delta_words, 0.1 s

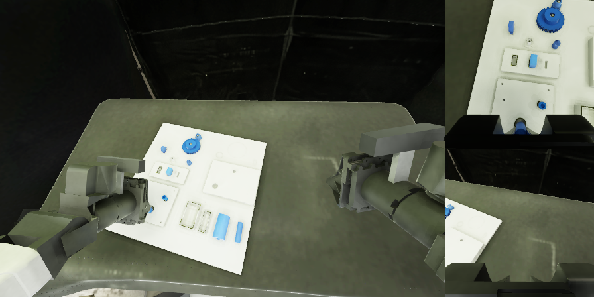R 222 384 141, -11 62 78, 99 -1 15, 30. L -235 495 117, 7 85 52, 99 0 -14, 13. Camera 543, -5 86 52, 100 5 0

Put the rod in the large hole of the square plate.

R right 0 tipaway 0 close 1 L down 6 away 3 tipaway 3 tipright 1 close 13
